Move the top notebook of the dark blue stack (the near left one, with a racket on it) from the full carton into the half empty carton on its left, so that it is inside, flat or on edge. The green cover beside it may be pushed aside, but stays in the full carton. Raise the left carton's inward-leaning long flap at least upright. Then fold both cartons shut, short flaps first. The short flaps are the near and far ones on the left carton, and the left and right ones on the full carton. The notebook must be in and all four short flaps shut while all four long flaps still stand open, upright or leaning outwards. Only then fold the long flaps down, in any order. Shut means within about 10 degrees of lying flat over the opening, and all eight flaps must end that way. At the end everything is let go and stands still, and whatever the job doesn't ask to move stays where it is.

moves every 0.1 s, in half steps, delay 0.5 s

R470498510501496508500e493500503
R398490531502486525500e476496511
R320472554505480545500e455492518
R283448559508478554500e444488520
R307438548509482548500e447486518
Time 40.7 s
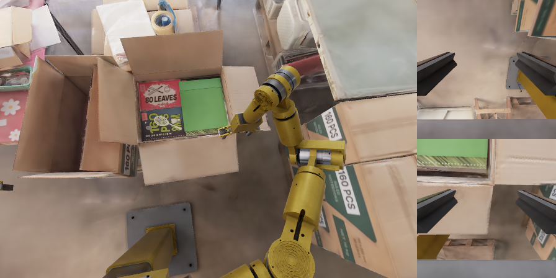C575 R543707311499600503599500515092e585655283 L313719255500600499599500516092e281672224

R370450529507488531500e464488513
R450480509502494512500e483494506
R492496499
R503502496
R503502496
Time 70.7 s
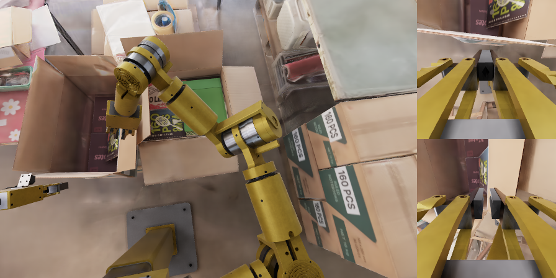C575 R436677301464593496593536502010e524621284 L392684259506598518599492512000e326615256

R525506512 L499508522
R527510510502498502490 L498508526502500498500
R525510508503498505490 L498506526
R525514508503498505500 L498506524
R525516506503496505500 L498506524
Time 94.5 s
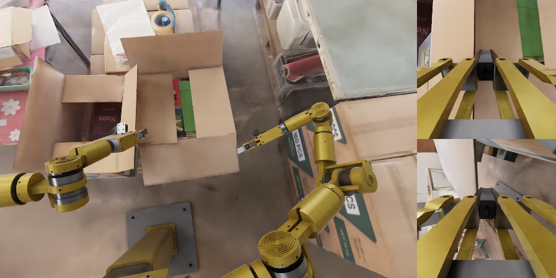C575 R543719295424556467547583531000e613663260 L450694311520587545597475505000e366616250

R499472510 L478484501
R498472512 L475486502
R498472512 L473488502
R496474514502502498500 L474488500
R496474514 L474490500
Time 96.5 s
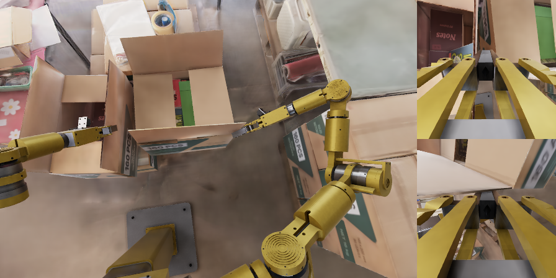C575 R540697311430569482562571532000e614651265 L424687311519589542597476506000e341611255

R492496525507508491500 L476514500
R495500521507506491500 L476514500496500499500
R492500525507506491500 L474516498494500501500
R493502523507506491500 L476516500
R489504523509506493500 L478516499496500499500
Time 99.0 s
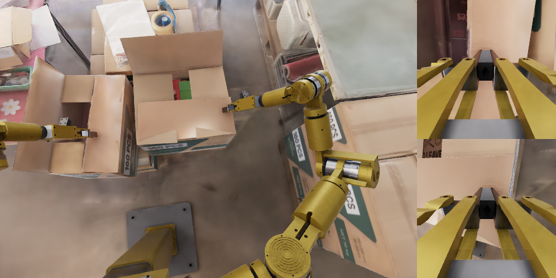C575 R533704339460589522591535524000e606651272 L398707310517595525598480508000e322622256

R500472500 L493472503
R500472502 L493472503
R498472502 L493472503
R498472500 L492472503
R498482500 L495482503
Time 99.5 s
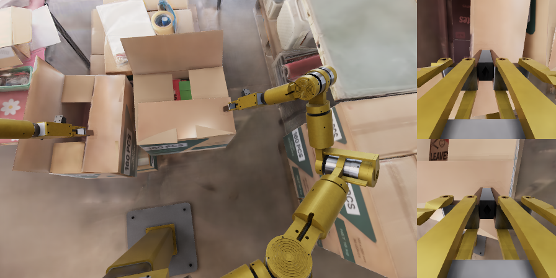C575 R533698339460589521591535524000e605649274 L397700310517595525598480508000e321619256

R498494500 L500494502
hold
hold
L470482510e482498495
L395442527504498501500e438498485
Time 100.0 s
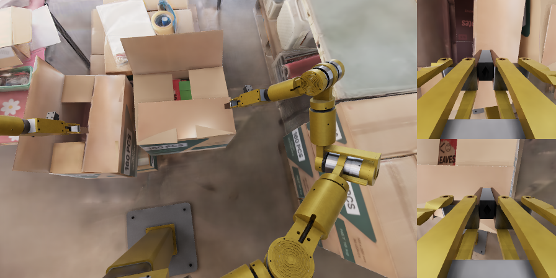C575 R533691339460589522590535524000e603647275 L395693310517595525598480508000e320616255

L313404535506496501500e390502468
L269392520e372508453
L282408498503494496500e382512448
L348444488501494496500e419510460
L436478495e466504481
L486494500
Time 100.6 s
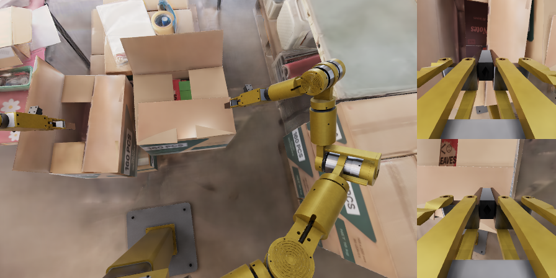C575 R533691339460589522591535524000e603647275 L375683314516595526598482506000e311616252

hold
hold
hold
R493496519504504501500e493498505
R474484569512510504500e475498517
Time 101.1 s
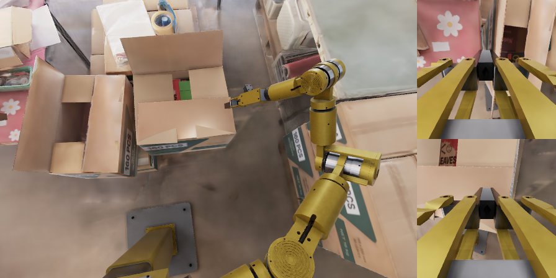C575 R533691339460589522591535524000e602647276 L342670313516595527598481509000e292617244

R451468628521514509500e451492531
R434450670529516508500e431482540
R433436690536516503500e416470546
R437414691543514496500e413458544
R446402674544512490500e412448537
R457396643541508486500e421444529
R466406604534506487500e437450517
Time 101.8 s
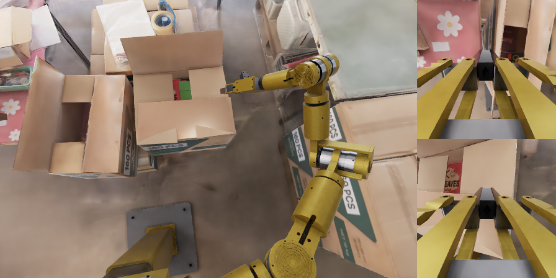C575 R526686364460583539592535518000e594644281 L342670313516595527598481509000e292617244

R479434560522504491500e462466509
R489472519507500495500e483484504
R494492501
hold
hold
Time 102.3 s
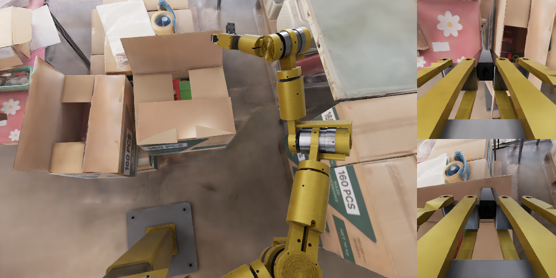C575 R516664407473565571596520518000e576635289 L342670313516595527598481509000e292617244

hold
R497508510 L500508500
R495516518 L500516500
R491520517 L500520500
R491520517 L500520500
R489520519 L500520498
R491520519 L500520498
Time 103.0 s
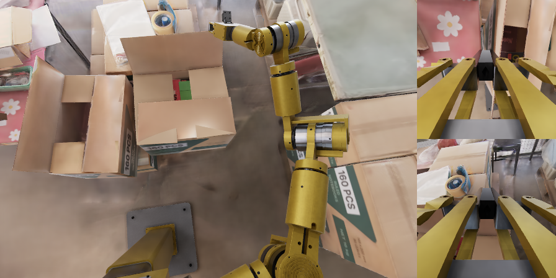C575 R515661410475564573597517519000e571631290 L342670313516595527598481508000e292617244

R489520517 L498522500
R489520517 L498520500
R489520519 L498520500
R489518517 L500520498
R492518513 L500522498
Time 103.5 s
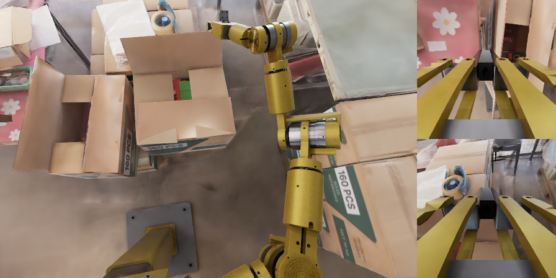C575 R513665415475564573597517519000e566631291 L343675313516595527598481508000e291620244

R492516511 L500520500
R496512497 L498520500
R498508484 L498520498
R505506479 L500520498
R512506475 L500520498
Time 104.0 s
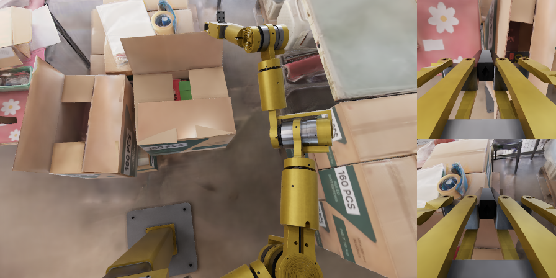C575 R511671419475564573597517519000e562632291 L343680313516595527598481508000e289623244

R512502475 L502518498
R510504475 L504516501
R508500473 L506514501
R508500473 L508512499500500498500
R510502473 L510512498
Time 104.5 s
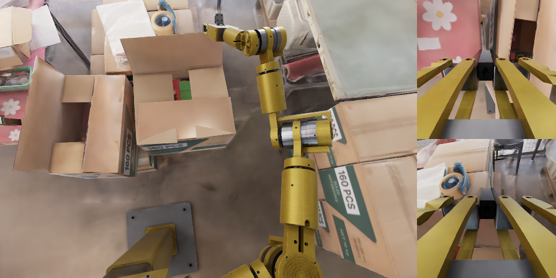C575 R510671416474563573597517519000e564634291 L343684313517595527598481508000e288626243

R508500473 L510512498
R508500475 L514508500
R508502475 L516506500500500498500
R508502473 L518504501
R508502473 L516504500500502498500
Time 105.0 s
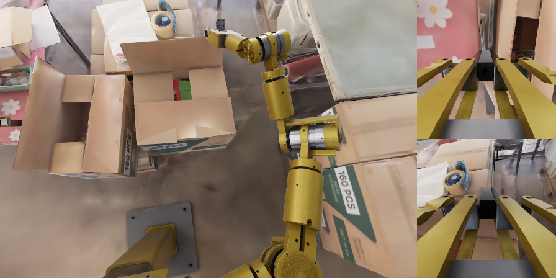C575 R511669409474563573596517520000e572637289 L345687313517595527598480508000e288628243

R508502475 L518504501
R510504475 L518504501500500498500
R510504475 L518504499
R508504473 L518504499500500498500
R508506473 L520504501
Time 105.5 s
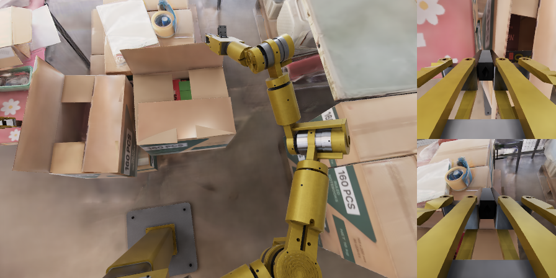C575 R512669402474563573597518519000e578638288 L348689313519594528597479508000e289629244

R508506475 L518506501500500498500
R508508475 L518504499501502496500
R508508475 L518504501
R508508475 L518504501
R508508475 L518504499500500498500
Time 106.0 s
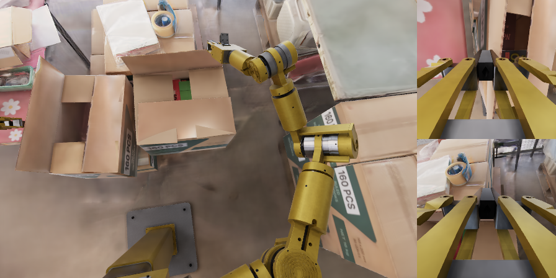C575 R514670395474563573597517519000e584639286 L353689313520594528597477507000e290629245

R508508475 L518504499
R508510475 L518504501
R508512475 L520504501500502498500
R508512475 L518504501
R506514475 L518506501500500498500
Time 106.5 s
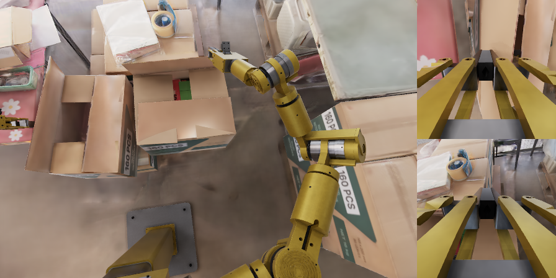C575 R515671388474563573597517519000e589640283 L358690313523593529597475506000e292630246

R505514477 L518506499501500496500
R507514477 L518506499
R507516477 L516508500
R507518477 L518506501498500498500
R505518477 L518506499
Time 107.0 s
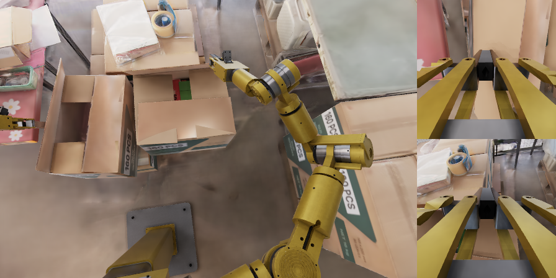C575 R516674382474563573597517519000e594641281 L363691314524593529596473505000e294631247

R505518479 L516508500500500498500
R507518479 L516510500
R507520479 L514510498500502498500
R507520481498500500500 L516510498
R505522482496500499500 L516512500500500498500
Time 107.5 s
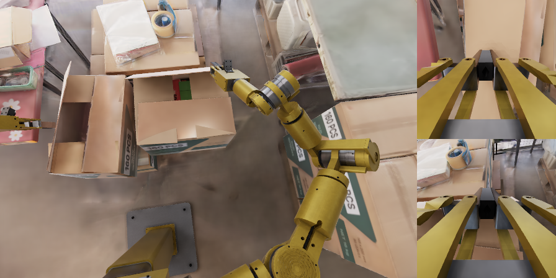C575 R517678375474563573597517519000e599641278 L368692314526592529596471505000e295632248

R504522484494500497500 L516512500
R504522486494498497500 L514512498500500498500
R502522488494498499500 L514512498501502496500
R504526488492500497500 L512514498
R503528490492500497500 L512516500
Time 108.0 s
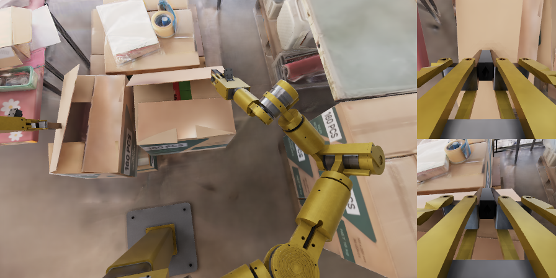C575 R518682370474564572597518519000e602642276 L372694314528591529595469504000e296634248

R499526492490498497500 L514514500498500498500
R501528492490498497500 L514514498
R499526492490500497500 L514514498500500498500
R501528492490500497500 L514514500
R497528493490498497500 L512516500500502498500
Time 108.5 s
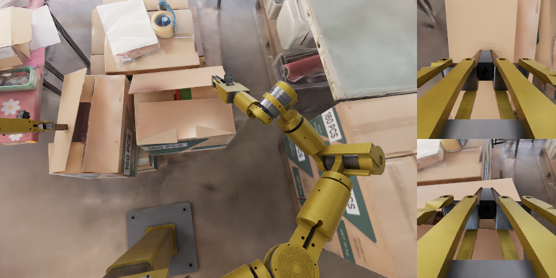C575 R520688367475569568597516518000e602642276 L375697314530591529594467503000e297636248

R501528492490498497500 L514514498501502496500
R499526492490498497500 L512514498
R501528492490500497500 L512516498
R499524494494500499500 L510516499
R499520494 L508516499
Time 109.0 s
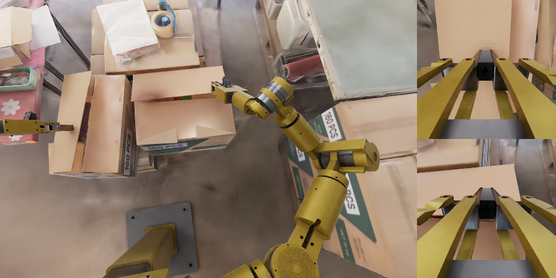C575 R520696365477576561597514518000e599643278 L379700314533590529594465503000e298638249

R501518494 L506516499
R503516494 L506516499
R503500496 L504500499
R503484496 L502484498
R500476498 L502474500
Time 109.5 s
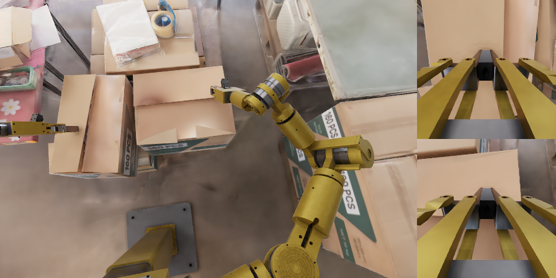C575 R520702364478580556597514518000e597644279 L382704314534589529593464502000e298640249

R498474500 L502474498
R498474498 L502474498
R498474498 L504474499
R499474496 L507474497
R499474496 L507476497
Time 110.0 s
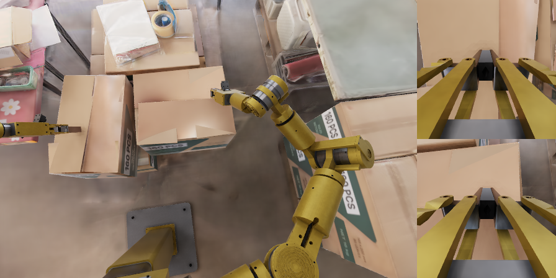C575 R521702362479580555597514518000e598644278 L383703314534589529593464502000e299640249

R501474496 L505476497
R499474494 L505476495
R499484496 L504484499
R500496500 L502494500
hold
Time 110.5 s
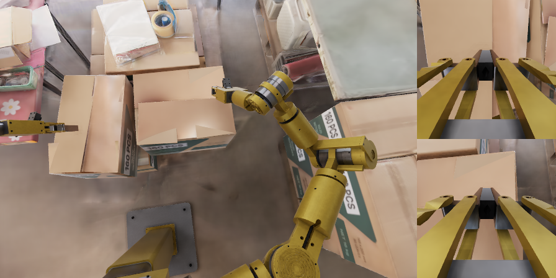C575 R521696361479580556598513517000e597642279 L384697313534589529593464502000e300636250

hold
hold
R501490492498500500518 L501492494500500498518
R502480486500500500518 L502482486500500498518
R502474488502500500534 L502478484500500500534
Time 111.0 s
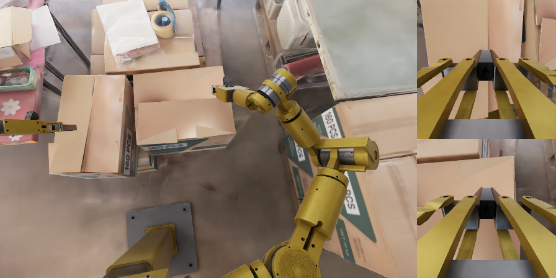C575 R521692360479580556597513518000e597640279 L385694313534589530593464502000e301634250

R502476484500500500522 L502476484500500500521
R502476484500500500531 L502476484500500500531
R502476486500500500521 L502476486500500500520
R502476486500500500531 L504476486500500500531
R502476486502500500521 L504476484502500500520
R502474486502500500532 L502476484502500500531
R502476484500500500521 L502476484500500500521
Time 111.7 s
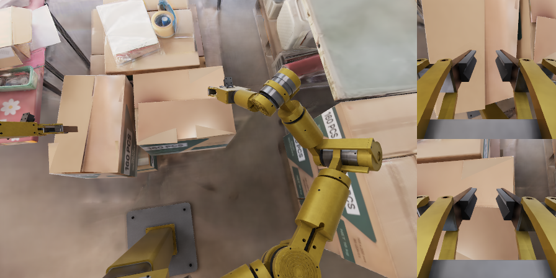C575 R521687356479581555597513518041e597638279 L386689308535589529593463502041e300632250

R501484492500500500514 L503486492500500500513
R500494500 L502494498
hold
hold
hold
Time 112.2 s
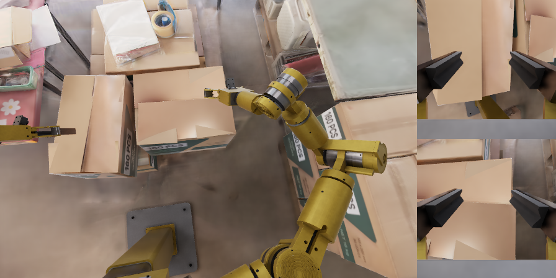C575 R522681352479581555597513518088e598635279 L386683304534589529593463503087e300629250

hold
hold
hold
hold
hold
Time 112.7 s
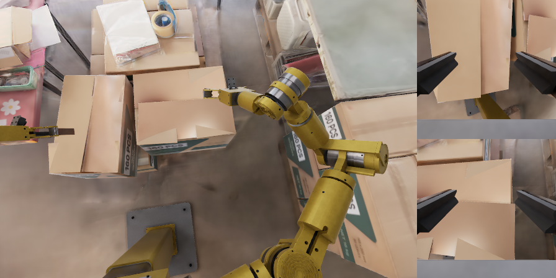C575 R522681352479581555597513518090e598635279 L386682304534589529593463502090e300628250

hold
hold
hold
hold
hold
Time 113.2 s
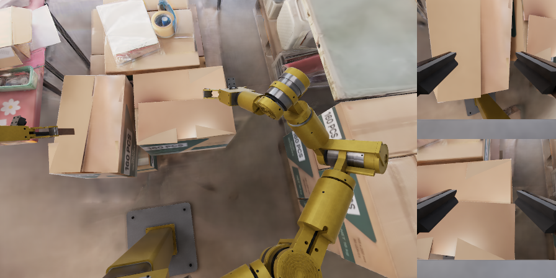C575 R522681352479581555597513518090e598635279 L386682304534589529593463502090e300628250

done
